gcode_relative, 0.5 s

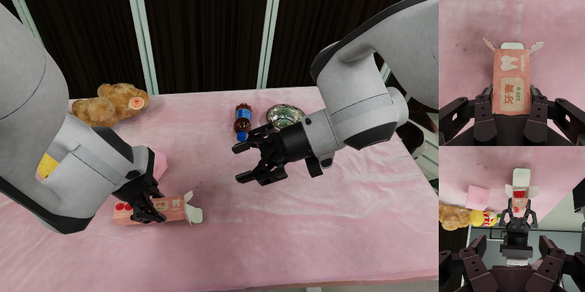R 420 -69 196, -4 88 -47, -100 -7 -3, 71. L 391 119 56, 2 -48 -88, -100 -7 1, 43. Camera -12 -18 725, 67 -1 -74, 0 -100 1

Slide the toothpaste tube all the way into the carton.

T1 G91 G1 X0.8 Y-0.7 Z2.0 A-0.9 B-0.2 C-0.1 S84.7
T2 G91 G1 X-0.9 Y10.6 Z-8.6 A0.0 B0.0 C-0.1 S3.4
